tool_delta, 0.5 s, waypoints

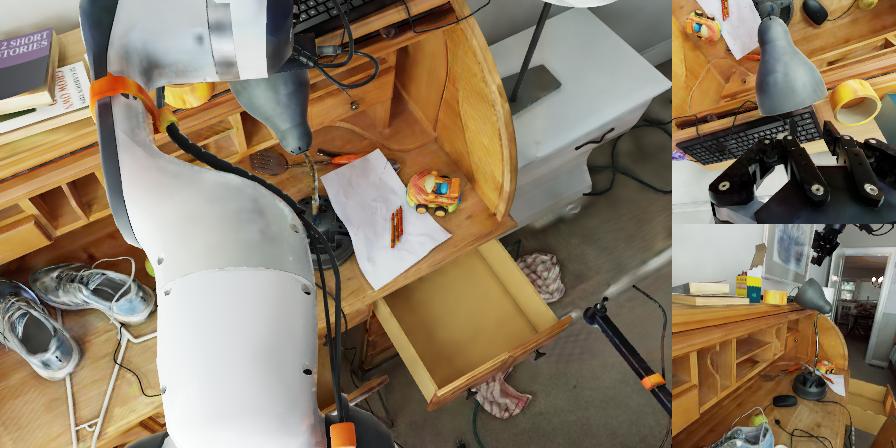R -117 584 609, -6 90 43, -99 1 -15, 36. Camera 1311, 0 87 49, 100 0 0

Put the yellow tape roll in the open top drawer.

R463567538495491492501
